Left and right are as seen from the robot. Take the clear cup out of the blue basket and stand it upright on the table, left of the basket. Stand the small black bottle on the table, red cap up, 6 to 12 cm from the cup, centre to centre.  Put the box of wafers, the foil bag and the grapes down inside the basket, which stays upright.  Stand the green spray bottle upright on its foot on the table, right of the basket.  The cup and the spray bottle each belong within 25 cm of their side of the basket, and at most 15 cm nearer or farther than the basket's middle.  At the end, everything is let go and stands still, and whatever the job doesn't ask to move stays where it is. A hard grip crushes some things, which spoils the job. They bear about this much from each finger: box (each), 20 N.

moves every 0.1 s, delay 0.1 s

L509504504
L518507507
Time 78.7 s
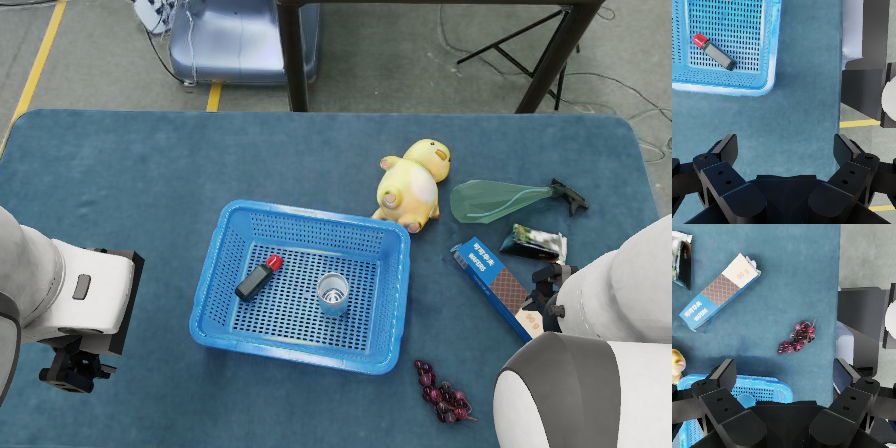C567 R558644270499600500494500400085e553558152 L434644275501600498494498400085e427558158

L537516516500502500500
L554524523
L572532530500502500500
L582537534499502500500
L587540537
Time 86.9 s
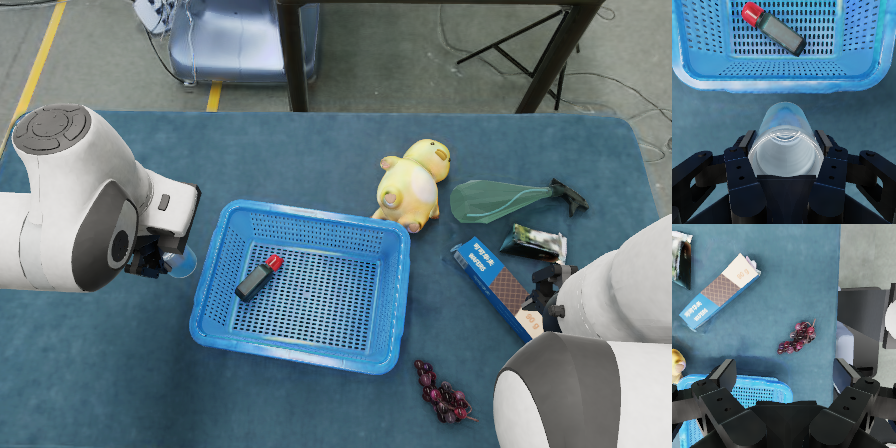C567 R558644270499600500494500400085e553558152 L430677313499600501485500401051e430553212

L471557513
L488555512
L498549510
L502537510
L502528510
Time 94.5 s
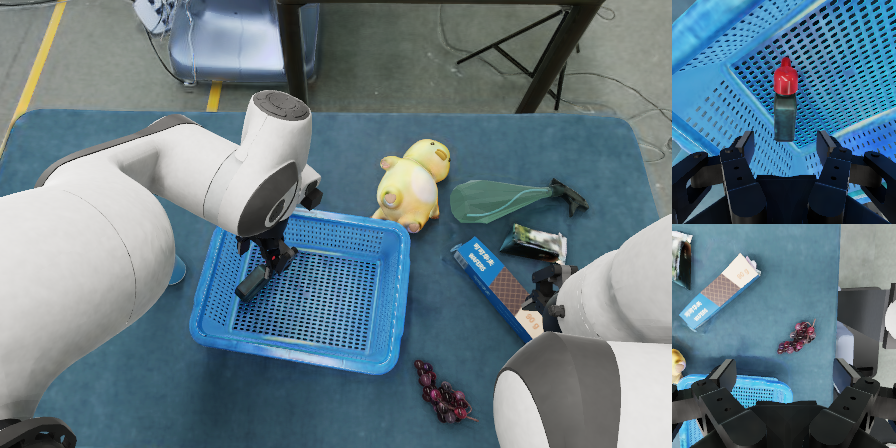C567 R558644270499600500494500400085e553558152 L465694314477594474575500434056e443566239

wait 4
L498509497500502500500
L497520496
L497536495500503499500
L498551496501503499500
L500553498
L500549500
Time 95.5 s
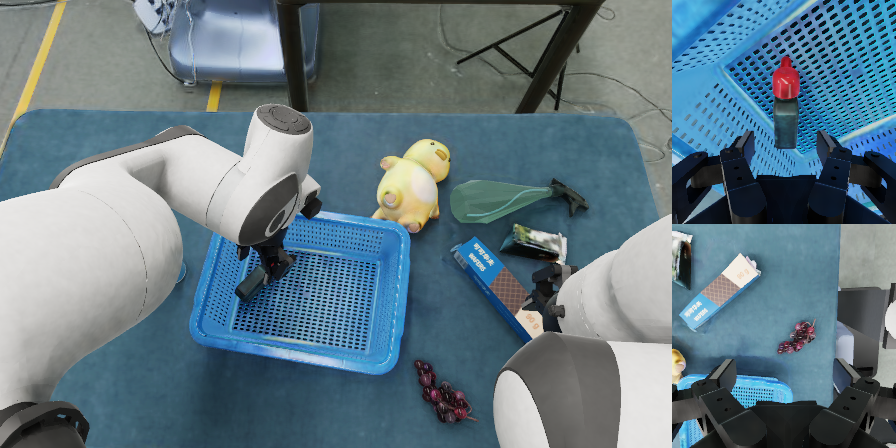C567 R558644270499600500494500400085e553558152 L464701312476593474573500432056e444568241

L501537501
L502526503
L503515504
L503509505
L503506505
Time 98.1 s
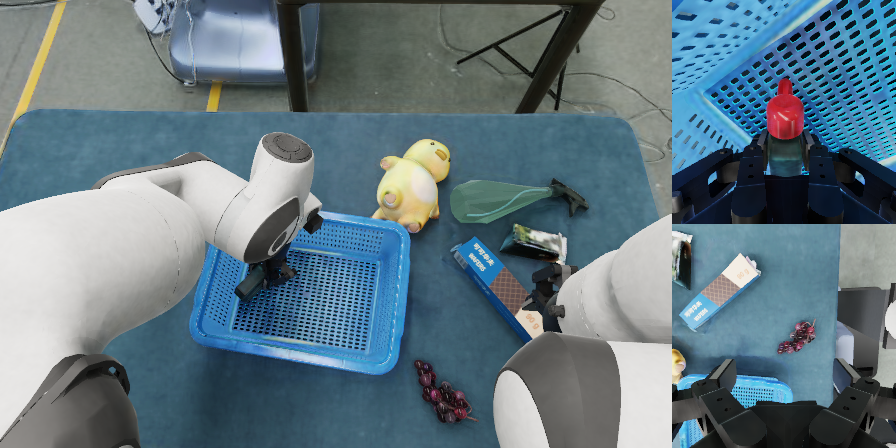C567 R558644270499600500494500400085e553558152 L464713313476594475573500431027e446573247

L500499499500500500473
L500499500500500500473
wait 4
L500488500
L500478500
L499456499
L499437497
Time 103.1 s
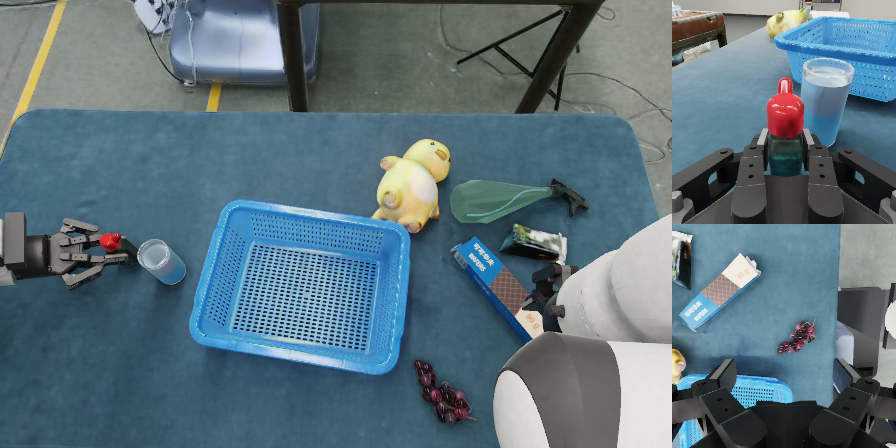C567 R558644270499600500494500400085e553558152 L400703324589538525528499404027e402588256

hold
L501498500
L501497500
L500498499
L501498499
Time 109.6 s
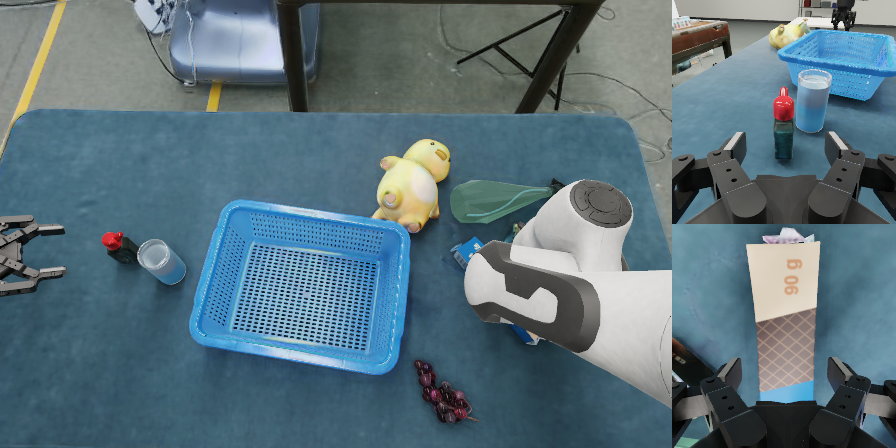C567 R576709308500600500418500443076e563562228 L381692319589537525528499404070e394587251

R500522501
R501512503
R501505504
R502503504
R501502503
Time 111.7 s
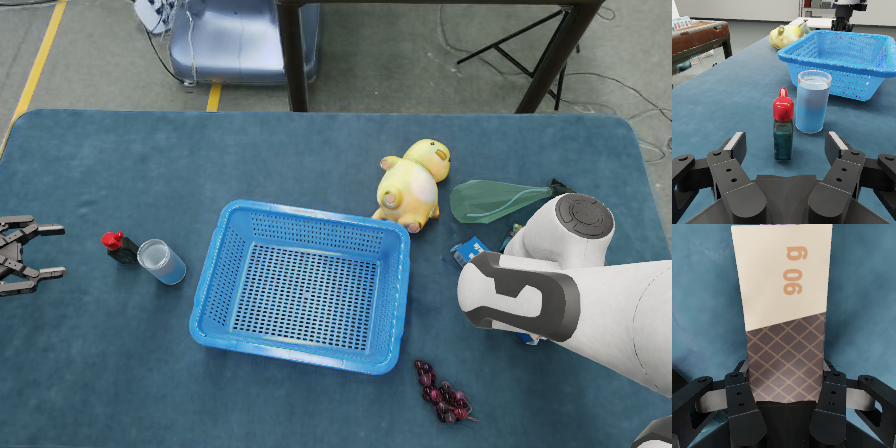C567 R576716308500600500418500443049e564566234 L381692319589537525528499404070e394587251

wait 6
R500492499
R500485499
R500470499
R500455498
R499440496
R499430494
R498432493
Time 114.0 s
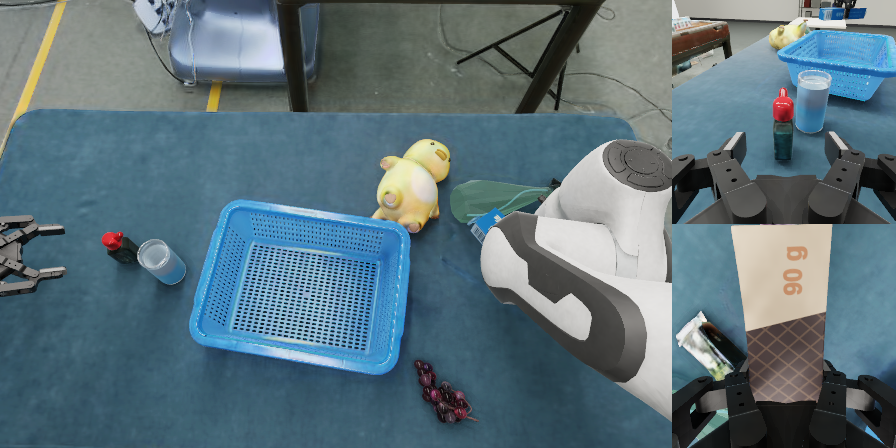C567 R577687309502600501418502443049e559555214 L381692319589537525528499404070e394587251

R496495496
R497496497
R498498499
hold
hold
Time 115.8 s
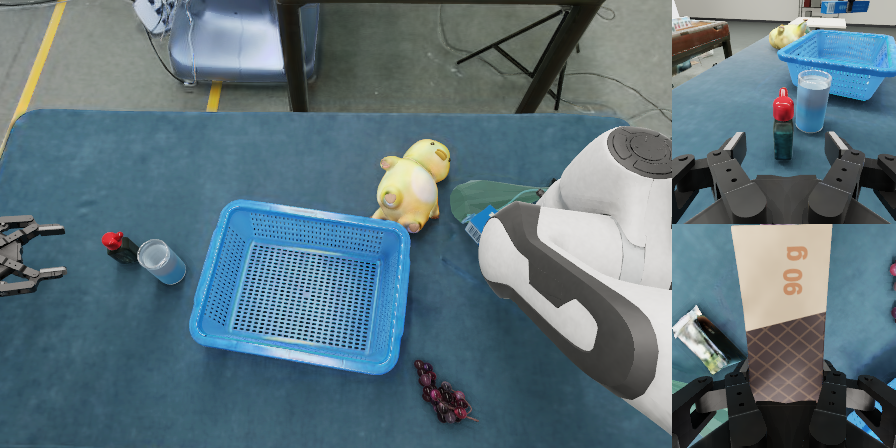C567 R572679308500600500420500440049e557554209 L381692319589537525528499404070e394587251

R415471509500479500500
R409481509500478500500
R410490509499478500500
R412495511499478500500
R413499513499478500500
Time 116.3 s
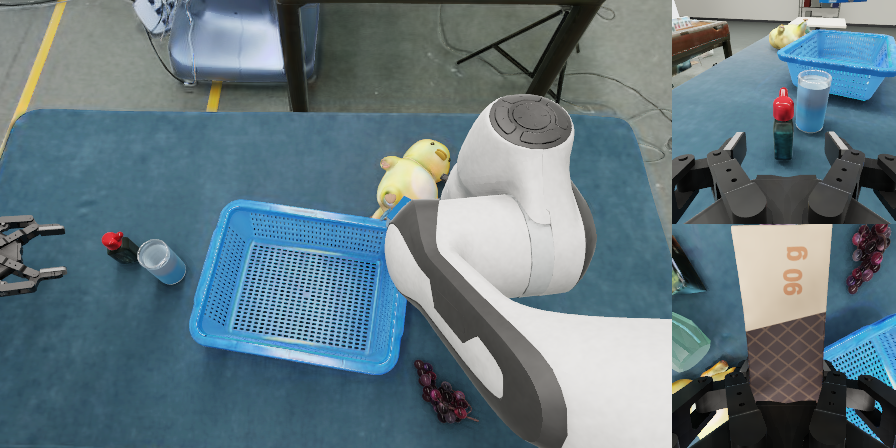C567 R539670310500600501439501421049e552552205 L381692319589537525528499404070e394587251

R413504516499478500500
R415515518499478500500
R416524519498478499500
R425542520499479498500
R431557522499481498500
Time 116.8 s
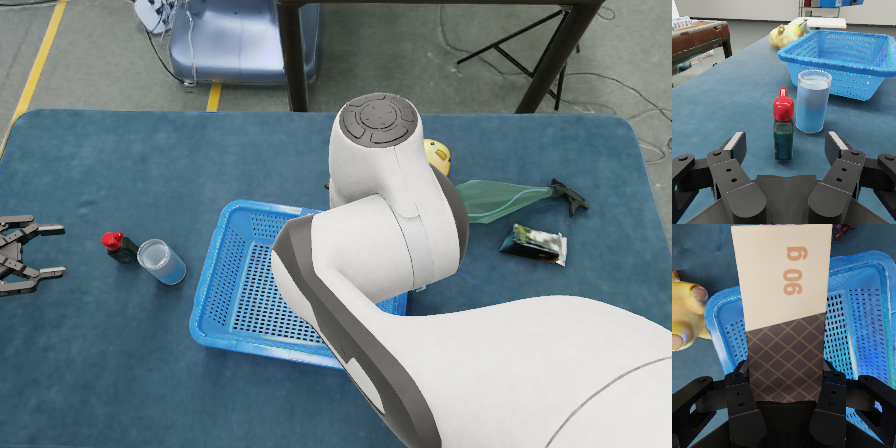C567 R506672311499600500464500407049e546555213 L381692319589537525528499404070e394587251

R446572522500486499500
R457581522501490500500
R472579520501494500500
R482574519502497499500
R490559518
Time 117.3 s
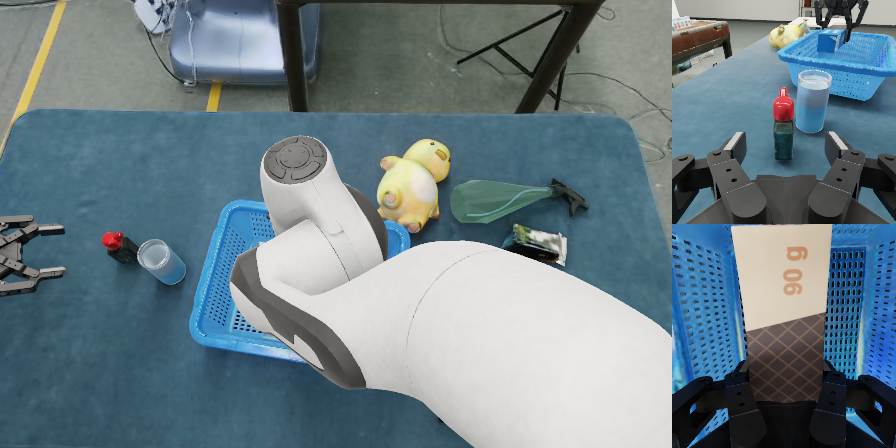C567 R489695312499600498481498402049e541565231 L381692319589537525528499404070e394587251

R494547517503501499500
R495534515503501499500
R496525514503502499500
R497518514504502499500
R497514513504501498500
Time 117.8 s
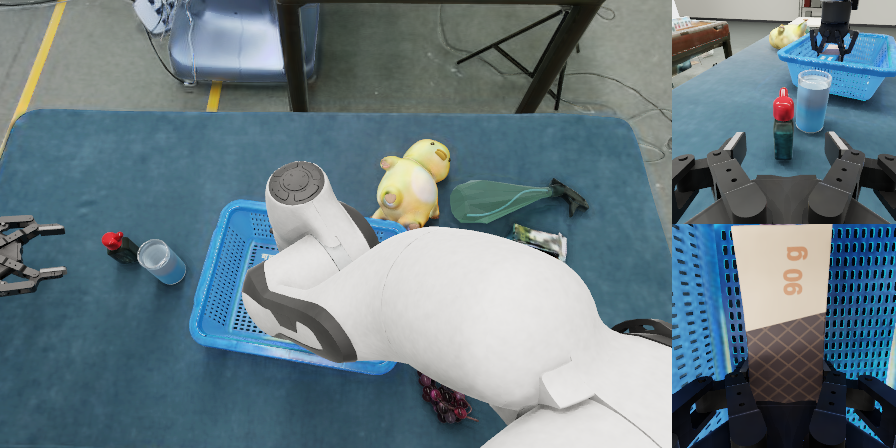C567 R488710314499600497482497402049e538573241 L381692319589537525528499404070e394587251

R497512512504501498500
R497511511503501498500
R496509511503501499500
R497508511503501499500
R497507511504501499500
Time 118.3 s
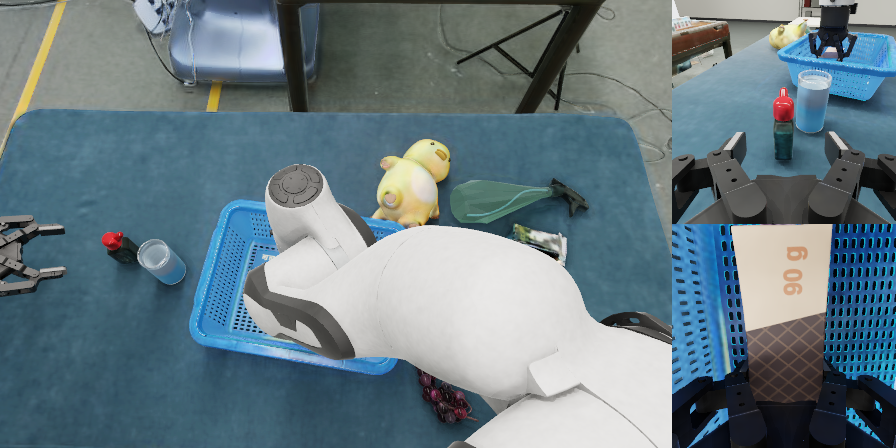C567 R487712314499600497482497402049e538574242 L381692319589537525528499404070e394587251

R498507510504501499500
R498507510503501499500
R498506508
R498505506
R499502504
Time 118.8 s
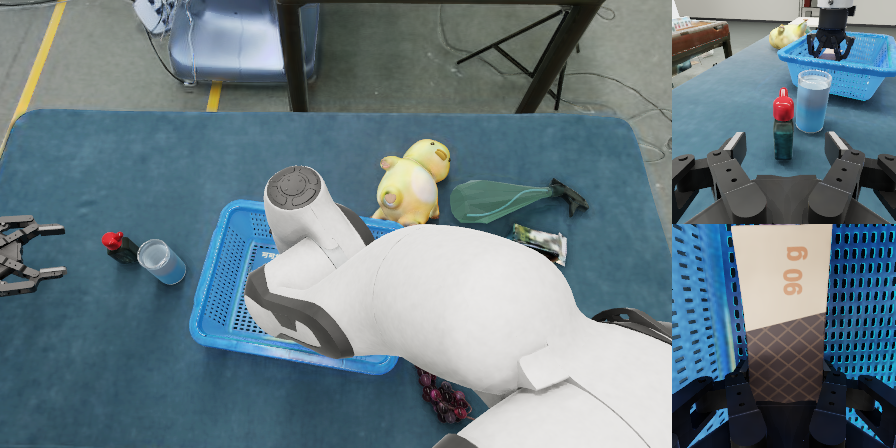C567 R487714316500600499481499402049e537575243 L381692319589537525528499404070e394587251

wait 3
R501498499
R501499498
R501499498
R501499498
R501499498
R501499498
R501499498
R501499498500500500511
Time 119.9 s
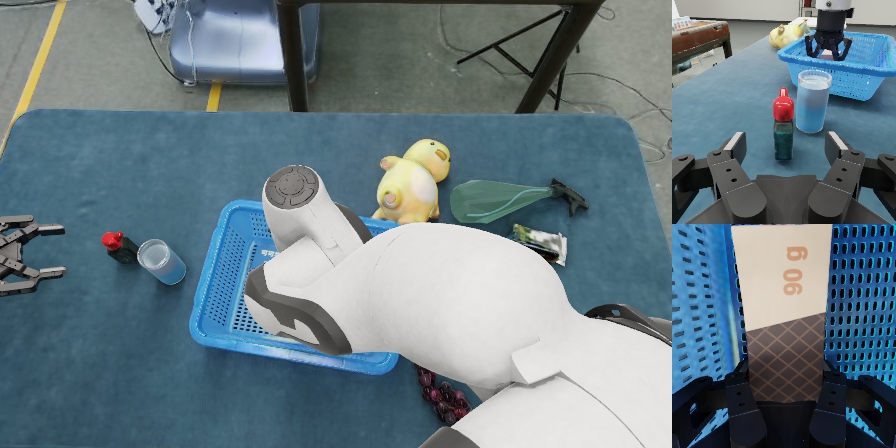C567 R487714317500600500481500402049e536576244 L381692319589537525528499404070e394587251

R501499498500500500511
R501499498500500500508
R501499498
R501499498
R501499498
R501499498
R501499498
hold
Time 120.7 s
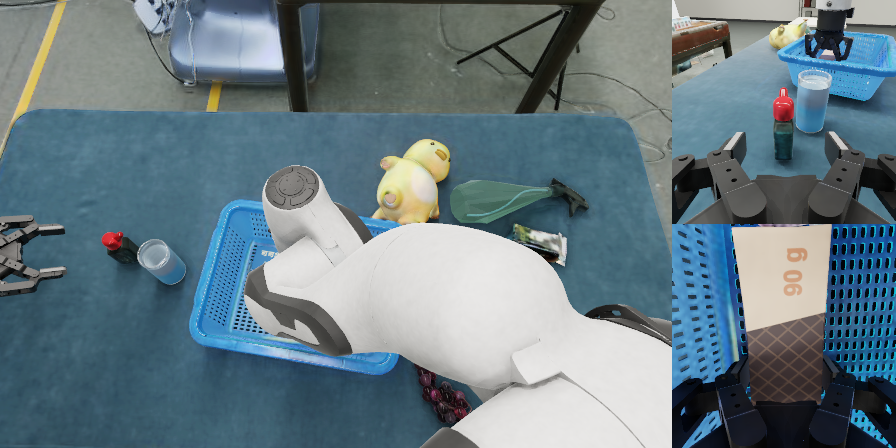C567 R487714317500600500481500402060e536576243 L381692319589537526528499404070e394587251

hold
R500489500
R499480501
R501458501
R502440498
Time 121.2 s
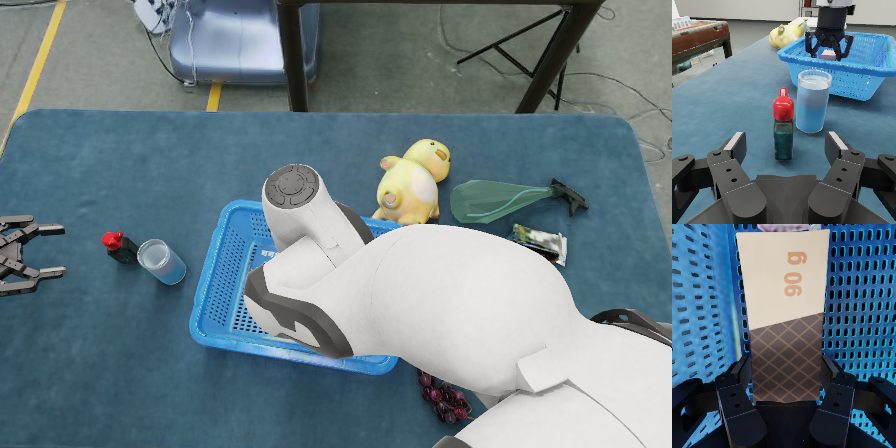C567 R487711318500600501481501402060e537574241 L381692319589537526528499404070e394587251

R515423497498500500518
R528414496498500500518
R551421498497499500514
R569432498497499500505
R583453499496498501500
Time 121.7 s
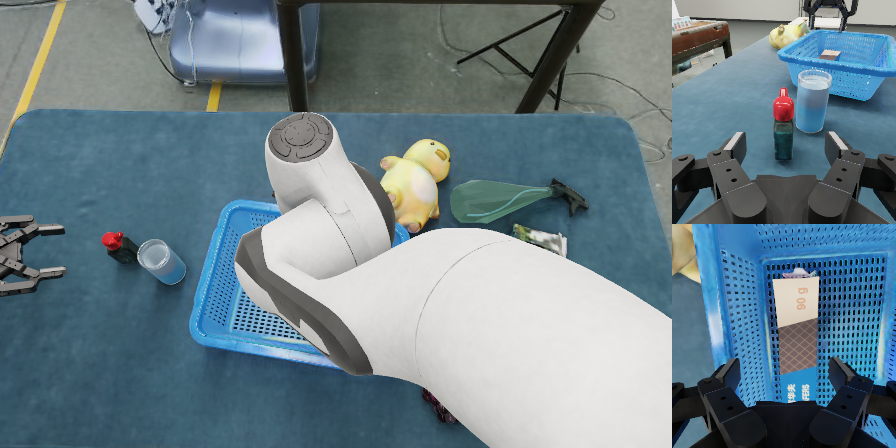C567 R495685321501600503479503402078e542563229 L381692319589537526528499404070e394587251

R590470499496498501500
R592485500496498501500
R591494501497498501500
R589498502497498502500
R588499504497498502500
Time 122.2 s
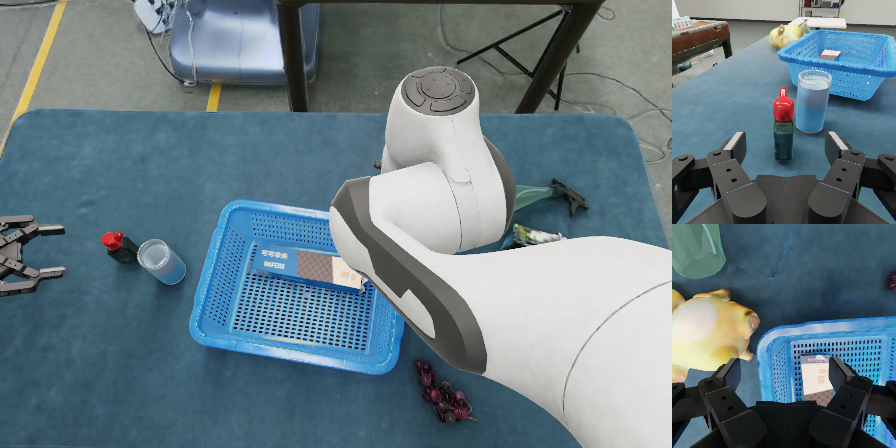C567 R530674324502600502478503402078e551557219 L381692319589537526528499404070e394587251

R587500506497498503500
R587500507498498503500
R586502509498498503500
R586504512498498503500
R584513516498498503500
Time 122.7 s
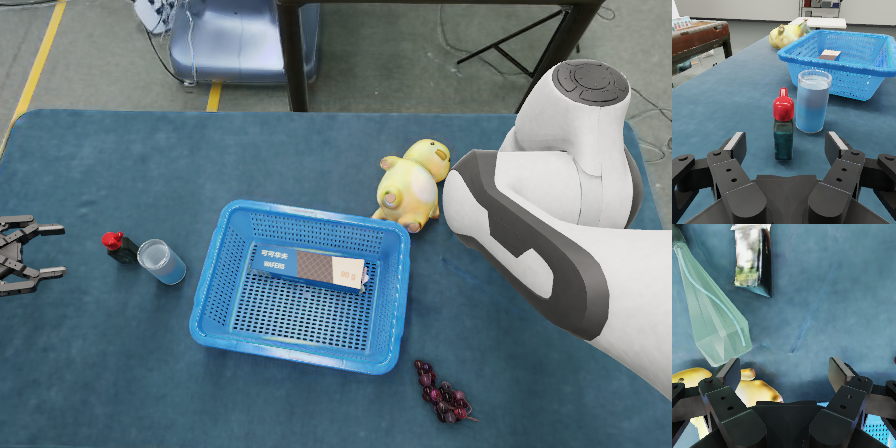C567 R567674325503600502477502403078e558557219 L381692319589537526528499404070e394587251

R583522519498498503500
R572540520498497504500
R561553521498497504500
R538561521499497503500
R520563520499497503500
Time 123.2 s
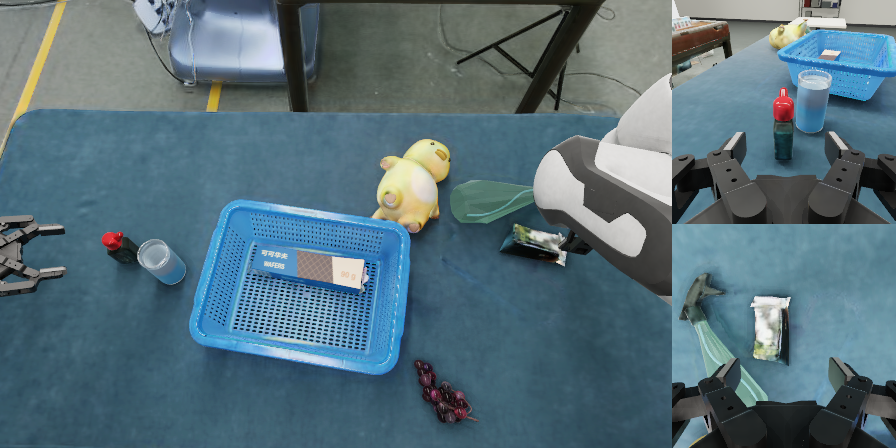C567 R595680325503600501477501403078e565560224 L381692319589537526528499404070e394587251

R506553519500497503500
R500542518500498503500
R500526516501498502500
R500514515501498502500
R500507514501498502500
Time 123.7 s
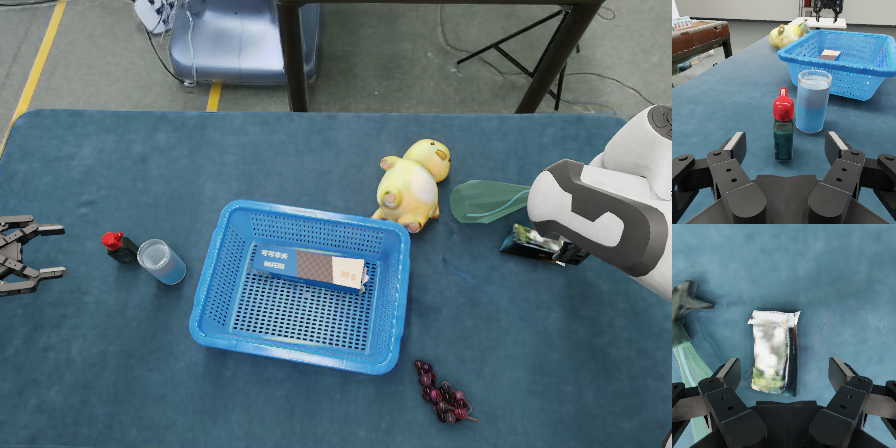C567 R600698327502600499477500403078e570568235 L381692319589537526528499404070e394587251

R499504513501498502500
R499505513500498502500
R499506512500498502500
R499506510
R498506507
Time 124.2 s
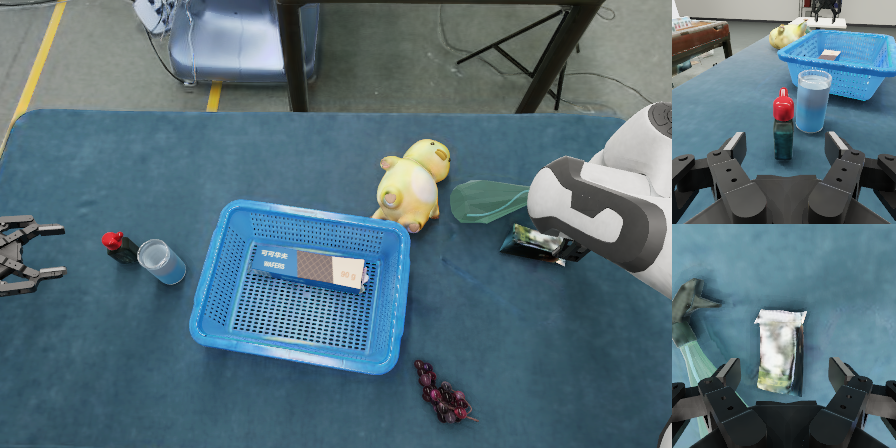C567 R600698329502600501478501402078e570569236 L381692319589537526528499404070e394587251

R499504503
R499502501
hold
R499497498
R499497497
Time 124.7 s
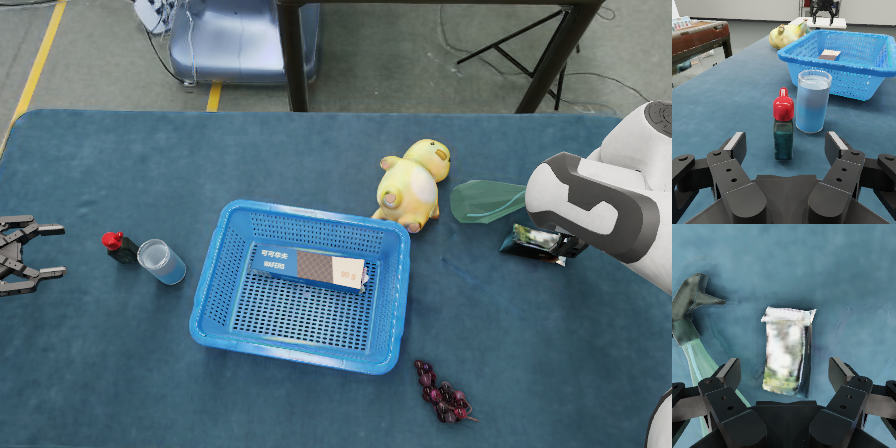C567 R600700331501600500479500402078e571570238 L381692319589537525528499404070e394587251

R499497497
R499498497
R499498497
R499498498
R499498498
R499497498
R498507496
R497517494500498500500
R497532494
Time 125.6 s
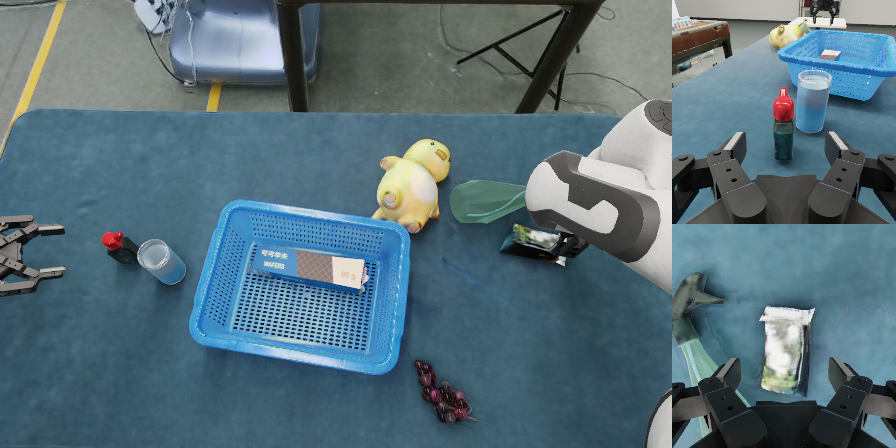C567 R600700331500600499479500402078e571571238 L381692319589537525528499404070e394587251

R498545496
R500547500
R501545503
R502535504
R503526506503499499500
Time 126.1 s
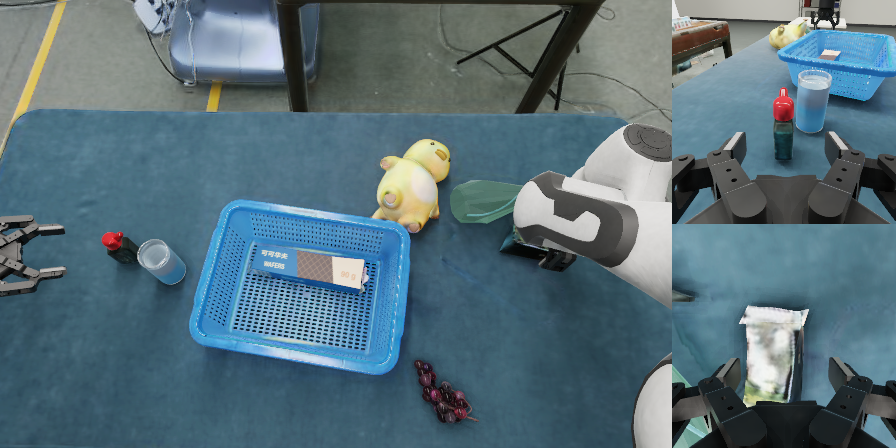C567 R598711328499600497480497402078e572574242 L381692319589537526528499404070e394587251

R503516507503499499500
R504510508503499499500
R503508508503499499500
R504508508503499499500
R504508508503500499500
R503508508503500499500
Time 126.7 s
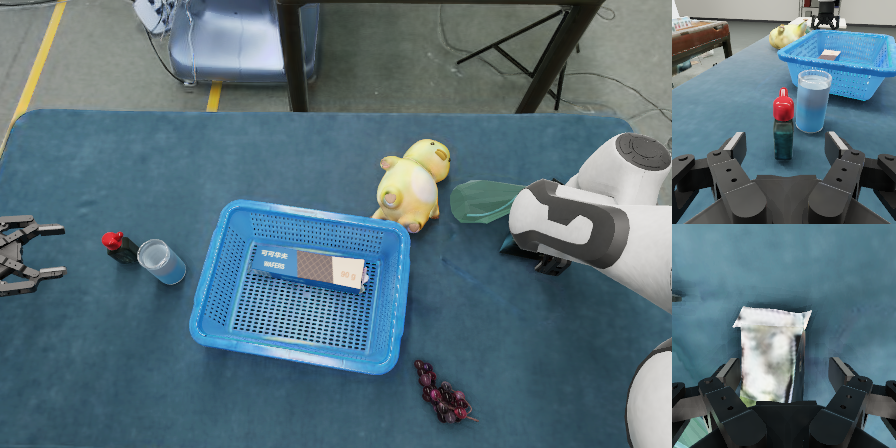C567 R598715328499600498481498402078e573576244 L381692319589537526528499404070e394587251

R503507506
R502506504
R502504503
R502501502
hold
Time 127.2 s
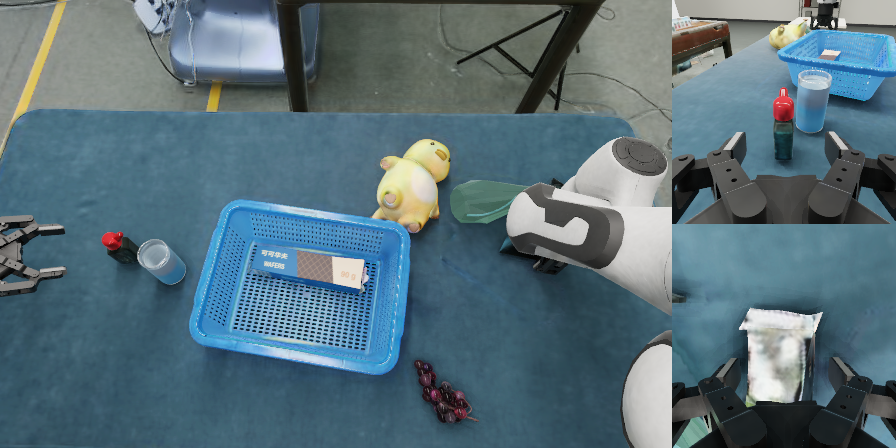C567 R599717329500600500481500402078e573578245 L381692319589537526528499404070e394587251

R501498500
R501498499
R501499498
R500499498
R500499498
R500499498
R500499498
R500499498
R500499498500500500475
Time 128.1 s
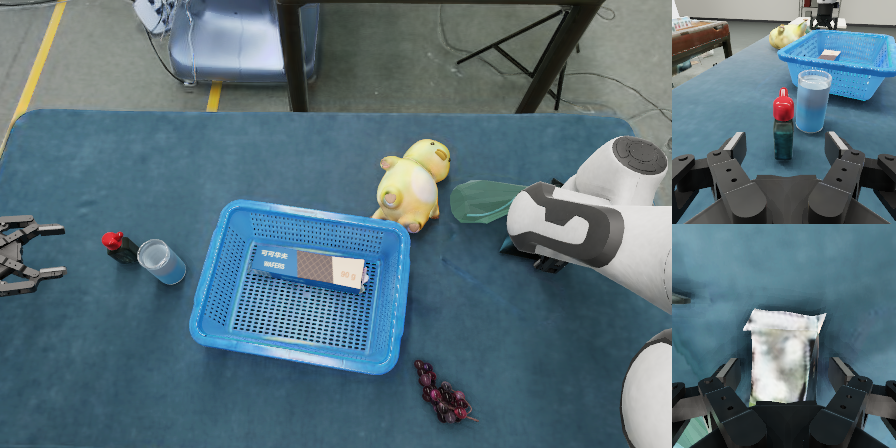C567 R599717330500600500481500402078e573578245 L381692319589537526528499404070e394587251

R500499498500500500475
R500499498500500500479
R499499498500500500488
R499500498
R499500498
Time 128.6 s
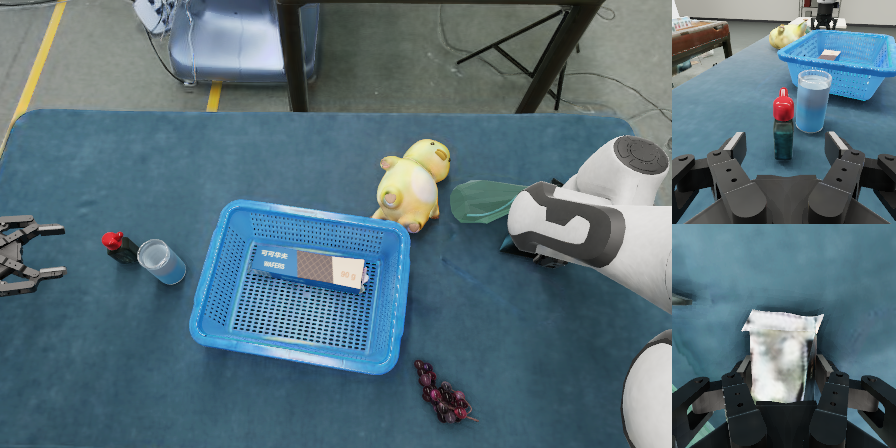C567 R599716330500600500481500402053e573578245 L381692319589537526528499404070e394587251

R499500498
R499500498
R499500498
R499500498
R499500498
R499500498
R499493498
R499486498
R499470498
R500456500
R500441499
R499432499
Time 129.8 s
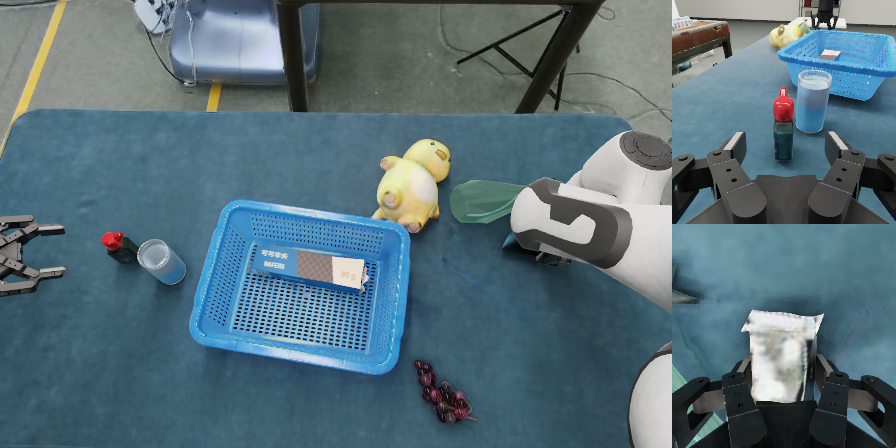C567 R599711330500600501481501402052e572575242 L381692319589537526528499404070e394587251

R499434497
R498440496
R498454495
R497466496
R498480496
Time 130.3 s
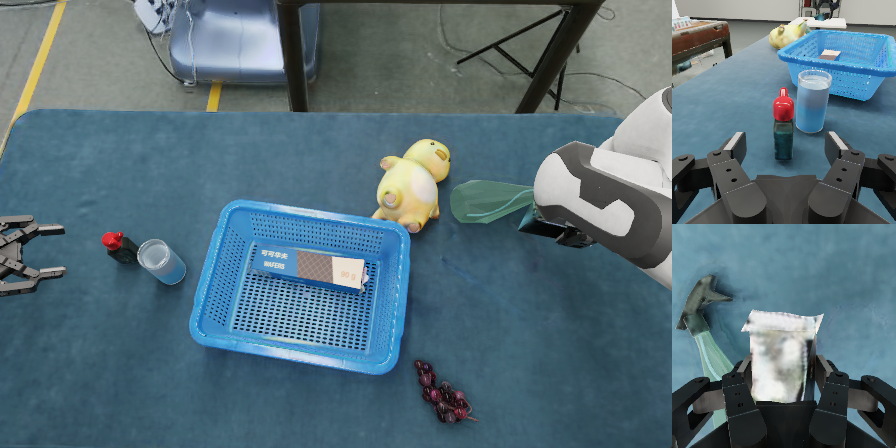C567 R600690330501600501481501402052e569566233 L381692319589537526528499404070e394587251

R498490497
R498495498
R498496499
R498496500
R499495500
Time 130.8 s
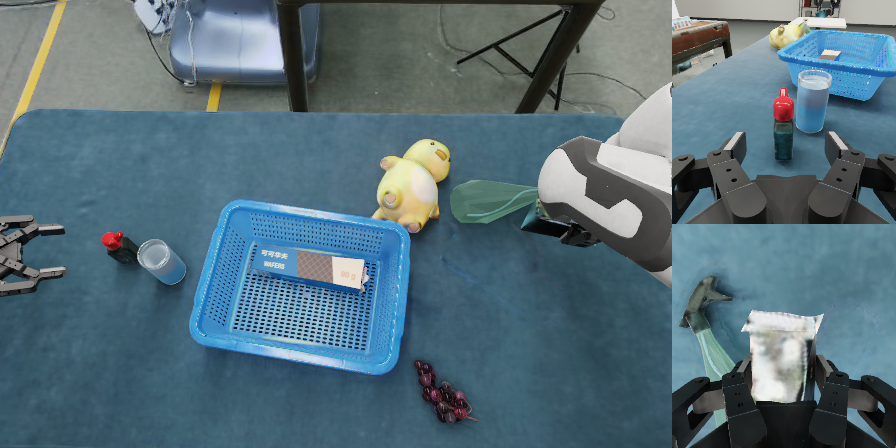C567 R600688329501600501481501402052e568565231 L381692319589537526528499404070e394587251

R499495501
R499495502
R499496502
R499497503
R500499503
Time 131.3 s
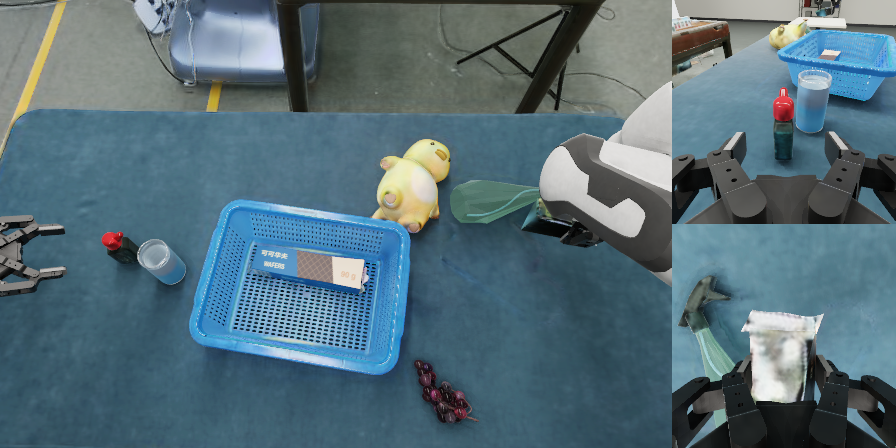C567 R599686329500600500481500402052e568564231 L381692319589537526528499404070e394587251

R500501502
R500502502
R500502501
R500502501
R500502501
R500502501
R500502501
R500502501
R500502501
R499491501
R498481501
R483467495500499500500
R467456488
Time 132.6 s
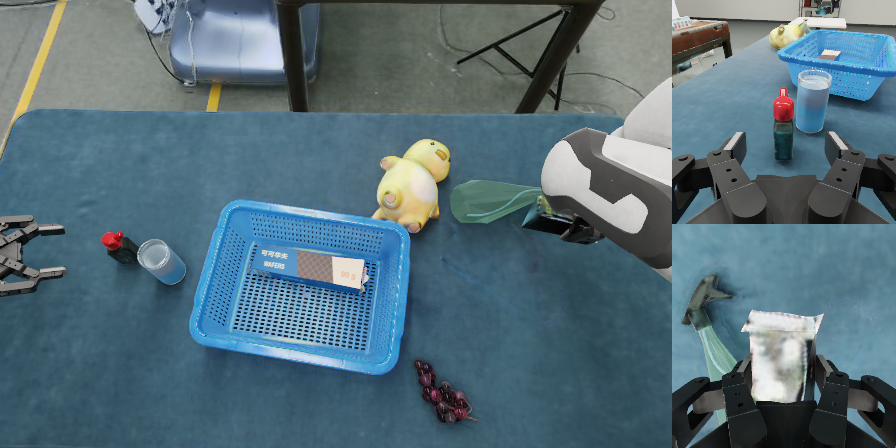C567 R599685330500600500481500402052e568564230 L381692319589537526528499404070e394587251

R442456476500498500500
R422460466500498499500
R410472456
R406482450500499499500
R408489447
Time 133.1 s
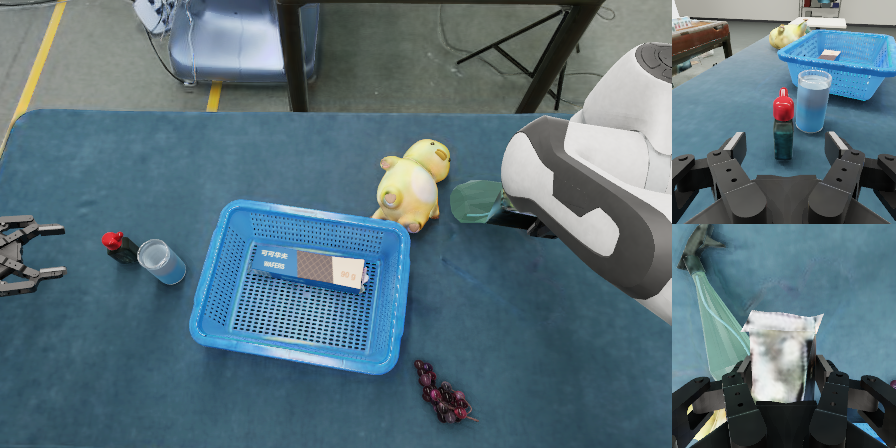C567 R580673327499600499486499401052e561558221 L381692319589537526528499404070e394587251

R411494447501500498500
R414497449502500498500
R415498451503500498500
R416505454504500498500
R418511457504500498500
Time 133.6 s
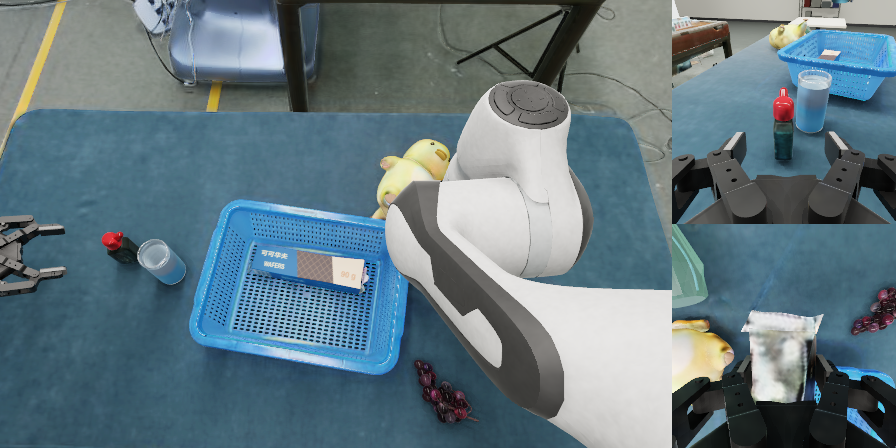C567 R539671310499600496491496400052e552553208 L381692319589537526528499404070e394587251

R423527460504500499500
R427540463504501499500
R441558469504501500500
R452573476503502500500
R471580486503502499500
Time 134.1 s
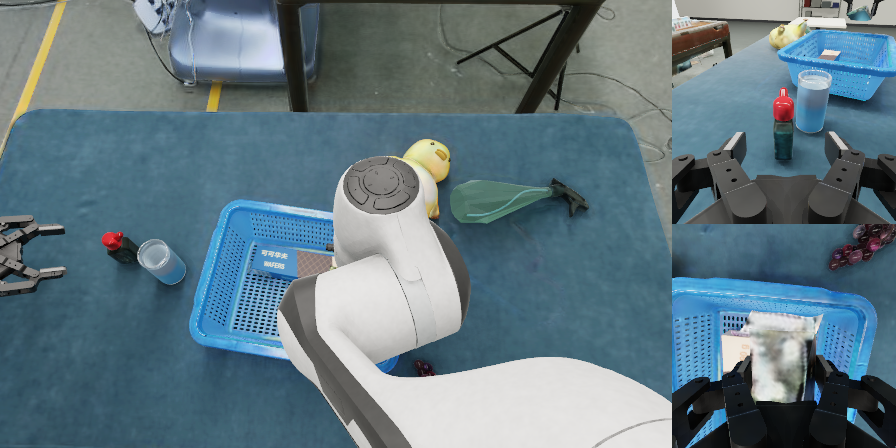C567 R509681296499600498494498400052e546553207 L381692319589537526528499404070e394587251

R483581493
R492570498
R497559501
R500542503
R499530505
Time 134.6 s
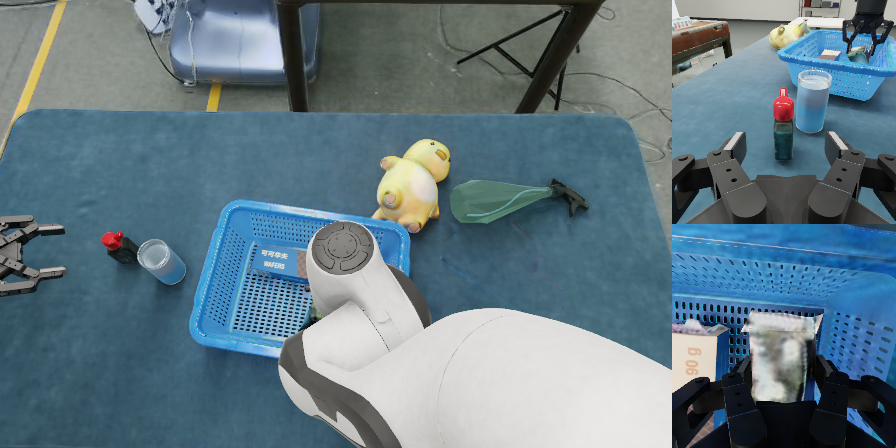C567 R503707292500600497494497400052e544560224 L381692319589537526528499404070e394587251

R498519506503501500500
R497513506503501500500
R498510505503501500500
R498508505503501500500
R499506504504501500500
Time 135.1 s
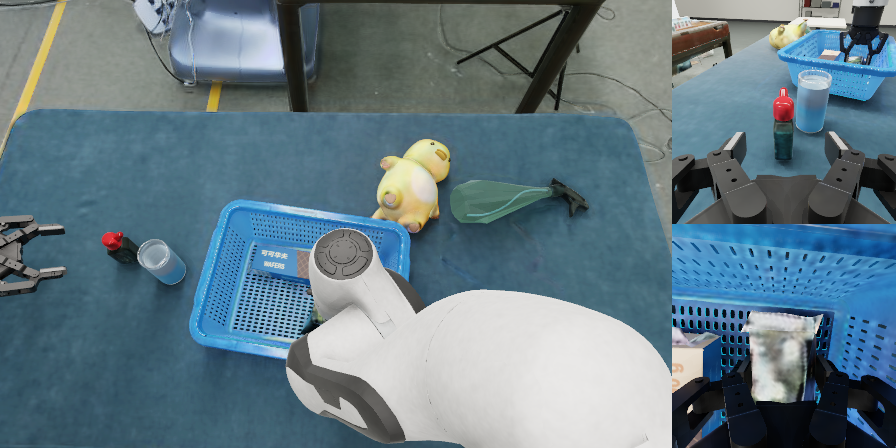C567 R503713292500600497493497400052e543564230 L381692319589537526528499404070e394587251

R499505503504501500500
R499504503504501500500
R499503502503501500500
R499503502503501500500
R500503501
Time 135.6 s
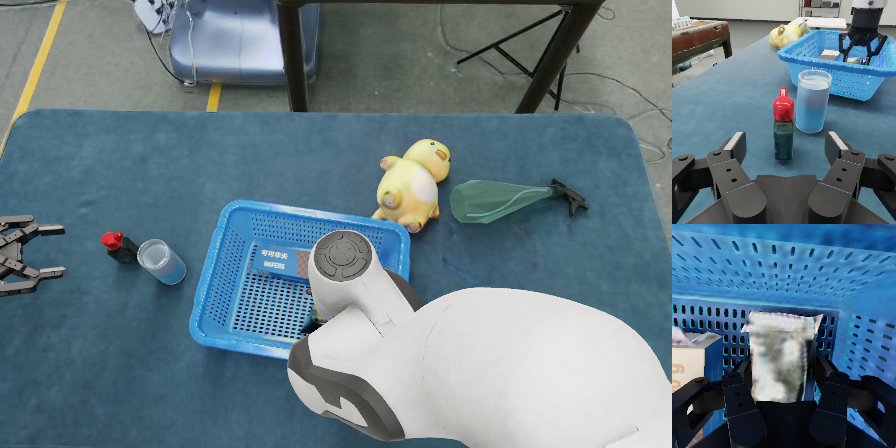C567 R502714293500600498493498400052e542564231 L381692319589537526528499404070e394587251

R500502500
hold
R501500498
R501500498
R501499498
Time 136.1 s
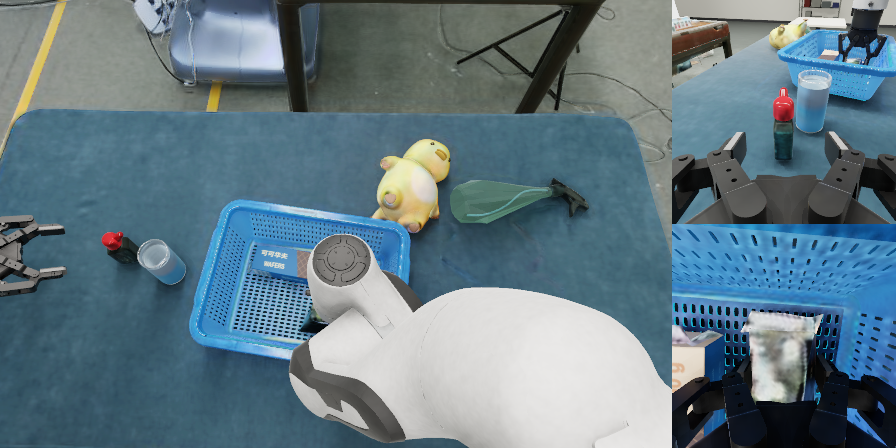C567 R502715293500600500492500400052e542565232 L381692319589537526528499404070e394587251

hold
hold
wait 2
R501499500500499500510
R501499500500499500510
R501499500500499500507
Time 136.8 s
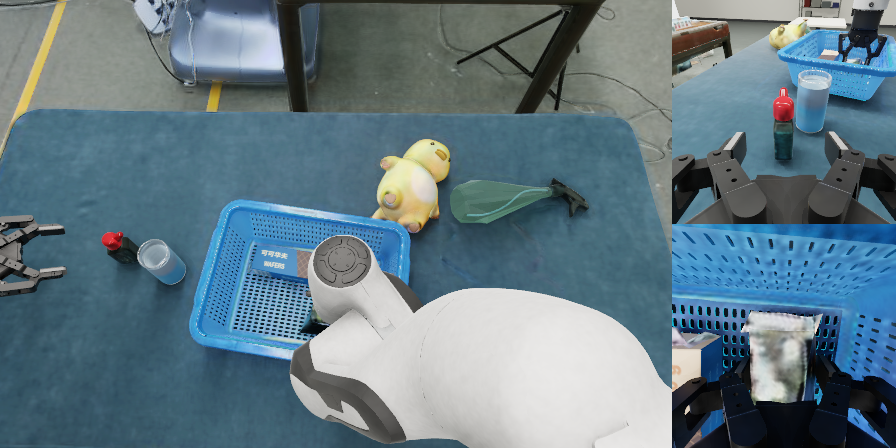C567 R502715293500600500492500400059e542565232 L381692319589537526528499404070e394587251

R501498500
hold
hold
hold
hold
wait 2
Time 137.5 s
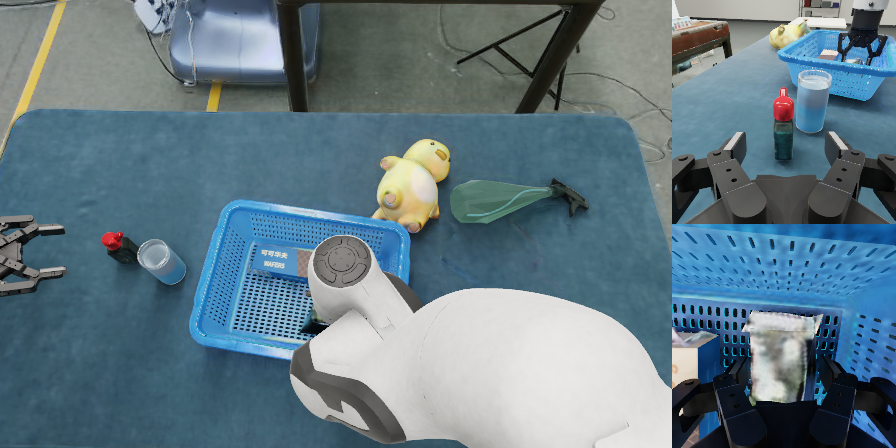C567 R502715293500600500493500400062e542565231 L381692319589537526528499404070e394587251

R501490499
R501481499
R502462497
R504446495499502499500
R513430486498504498520
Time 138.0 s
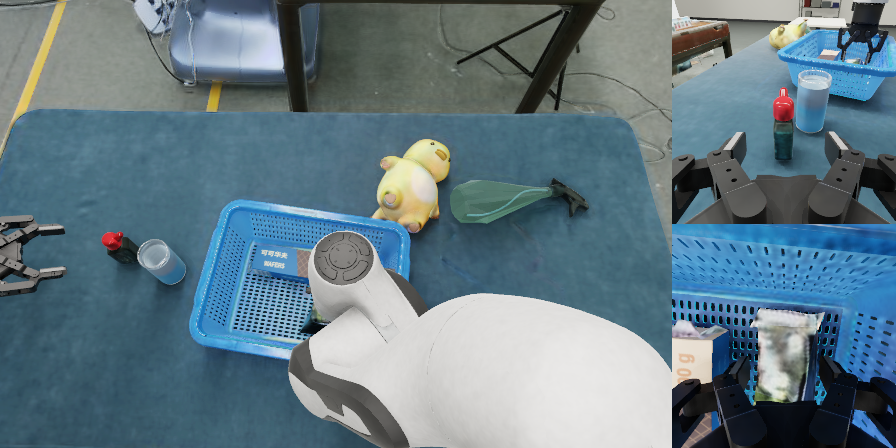C567 R502710294499600501494501400062e543562227 L381692319589537526528499404070e394587251

R522420478498505496520
R538427464498508495516
R550438453498510493507
R563460442498513492500
R570478436497514491500
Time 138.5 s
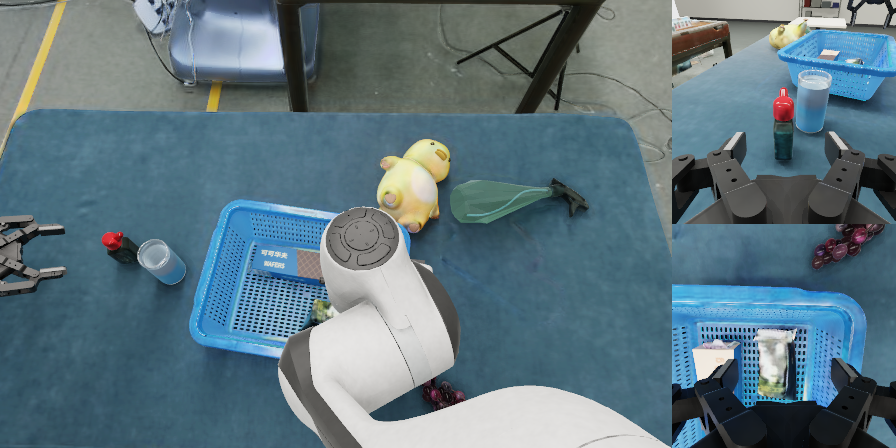C567 R512685288505600500486501401082e546552202 L381692319589537526528499404070e394587251

R573493434497515491500
R573500435497517491500
R565511441497516492500
R558520448498515493500
R542529463499511494500
